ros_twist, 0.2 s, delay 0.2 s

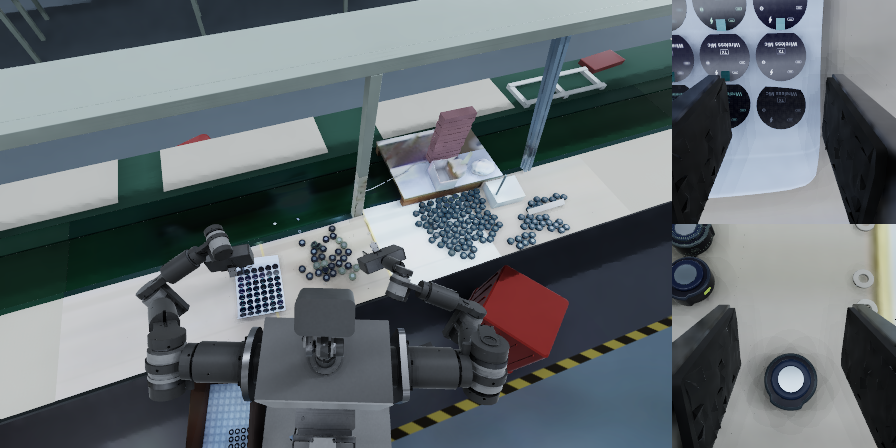R 473 -152 62, 58 27 -77, 42 -91 0, 37. L 379 360 56, -1 -2 -100, -23 97 -1, 33. Camera -134 -15 1278, 52 0 -86, 2 -100 1

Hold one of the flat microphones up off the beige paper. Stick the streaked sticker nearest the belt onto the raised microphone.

right_twist: {linear: {x: -0.001, y: 0.002, z: -0.057}, angular: {x: 0.01, y: -0.10, z: 0.01}}
right_gripper: {position: 0.037}
left_twist: {linear: {x: 0.003, y: -0.001, z: -0.039}, angular: {x: 0.00, y: 0.00, z: 0.00}}
left_gripper: {position: 0.032}
